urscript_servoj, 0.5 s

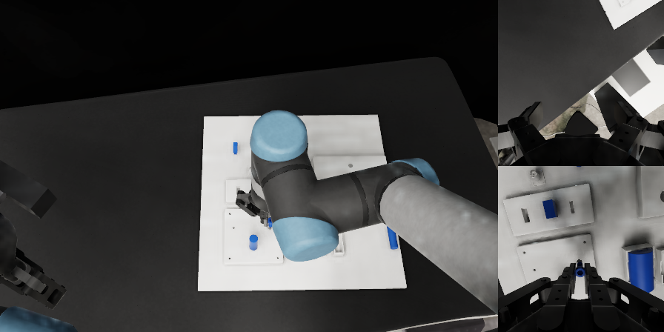R joints -177 -78 125 -136 -90 24, 448 -92 59, -1 0 -100, -35 -94 0, 11. L joints -204 -117 116 -90 -91 18, 330 249 317, 0 -2 -100, -66 -75 1, 85. Camera 116 16 900, 47 -9 -88, -20 -98 0
servoj([-3.0880, -1.3598, 2.1754, -2.3782, -1.5726, 0.4145]) # right
rq_move(222) # right
servoj([-3.5547, -2.0365, 2.0223, -1.5667, -1.5863, 0.3163]) # left
rq_move(0) # left

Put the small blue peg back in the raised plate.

servoj([-3.1050, -1.3883, 2.1520, -2.3314, -1.5725, 0.3997]) # right
rq_move(255) # right
